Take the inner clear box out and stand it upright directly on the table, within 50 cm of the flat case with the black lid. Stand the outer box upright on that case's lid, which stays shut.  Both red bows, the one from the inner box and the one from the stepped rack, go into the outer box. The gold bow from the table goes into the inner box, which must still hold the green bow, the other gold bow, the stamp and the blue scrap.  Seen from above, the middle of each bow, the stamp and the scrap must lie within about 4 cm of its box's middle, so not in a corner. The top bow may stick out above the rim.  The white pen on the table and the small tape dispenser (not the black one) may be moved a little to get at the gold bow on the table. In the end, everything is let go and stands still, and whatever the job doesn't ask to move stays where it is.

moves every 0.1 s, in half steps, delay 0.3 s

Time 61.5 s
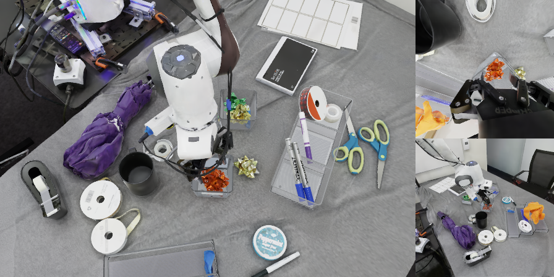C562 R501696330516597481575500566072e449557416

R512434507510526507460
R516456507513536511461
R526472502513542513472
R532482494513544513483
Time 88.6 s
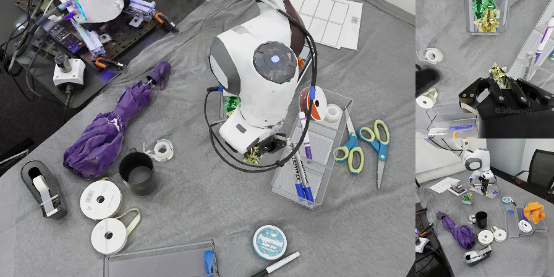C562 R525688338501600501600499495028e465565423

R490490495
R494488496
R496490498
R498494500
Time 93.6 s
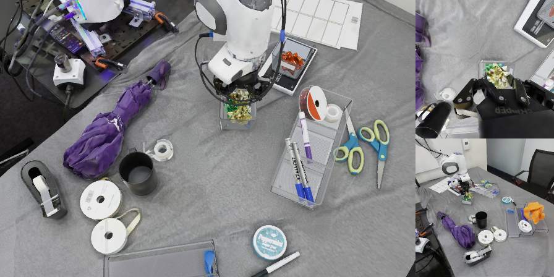C562 R519694380500600500600500494062e461548441

R498498506
R498498504
R498498504
R498498504
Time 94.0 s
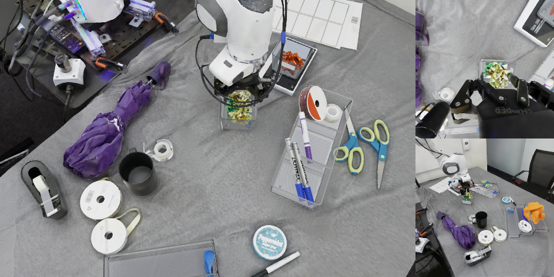C562 R520695380500600500600500495073e461549441

R498498504
R498498502
R496498502
R496498502
R496498502
R498498502
R498498502
R498496502
R498496502
R500496502
R500496500
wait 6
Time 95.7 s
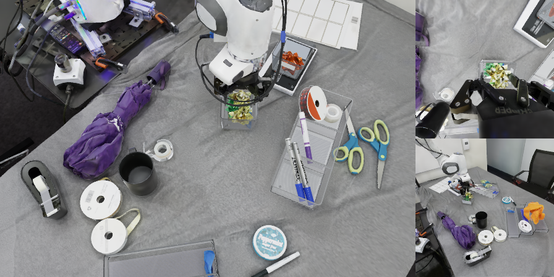C562 R520694380500600500600500495073e460548441

R500484500
R500468498
R498434500500502502515
R494408500502502502515
R492378502502502504511
R490360503
R488376505
R488400505
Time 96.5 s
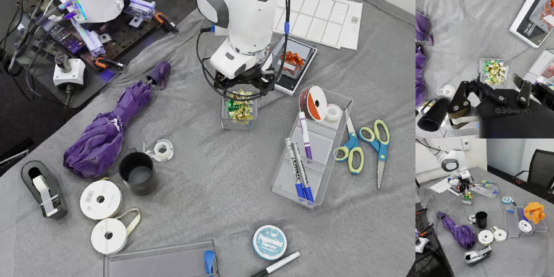C562 R521687380501600500600499495087e457545443

R486444505
R486478503
R488498499498504506500
R490506497498504506500
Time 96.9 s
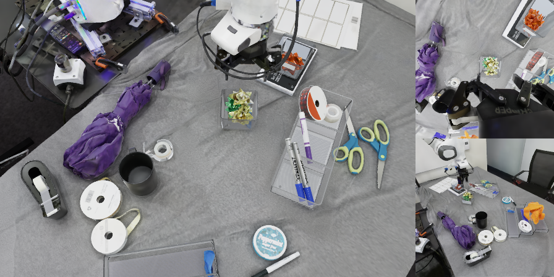C562 R521668380502600501600498496088e448538447

R492504495498502506500
R496502494
R498502494
R502500494
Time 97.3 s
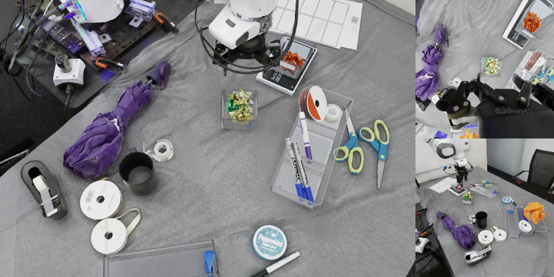C562 R520667381501600501600499495088e446537448

R504500496
R504500496
R506500496
R504502496
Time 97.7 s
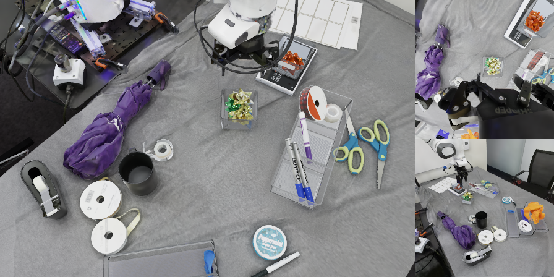C562 R519667381500600500600500494088e446537448

R504502496
R502502498
hold
hold
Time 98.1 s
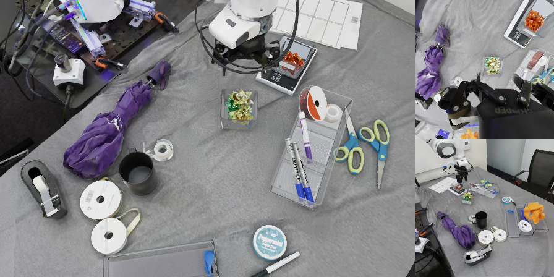C562 R519667381500600500600500494088e446537448

hold
hold
hold
hold
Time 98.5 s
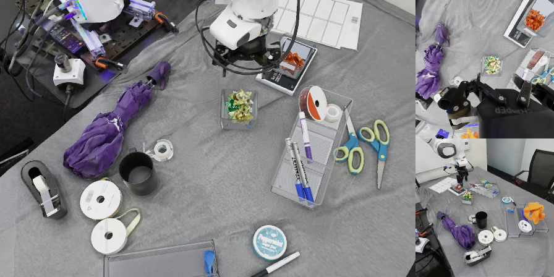C562 R520667380499600500600501495088e446537448

hold
hold
hold
hold
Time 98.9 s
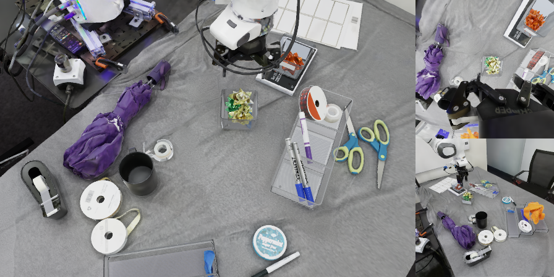C562 R520667380499600500600501495088e446537448

hold
hold
hold
hold
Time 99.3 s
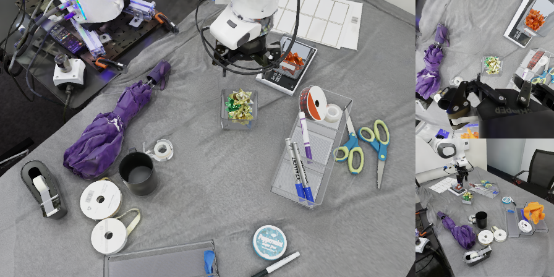C562 R520667380499600500600501495088e446537448

done
